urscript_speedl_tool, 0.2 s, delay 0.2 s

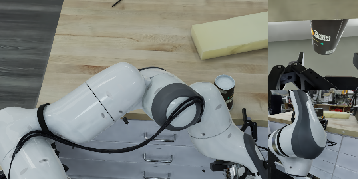R 286 1056 752, -7 -36 93, -100 1 -7, 88. Camera 1298, 0 79 62, 100 0 0

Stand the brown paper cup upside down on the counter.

speedl(in_tool([0.000, -0.001, -0.007, 0.02, 0.00, 0.00]), a=5)
rq_move(1)
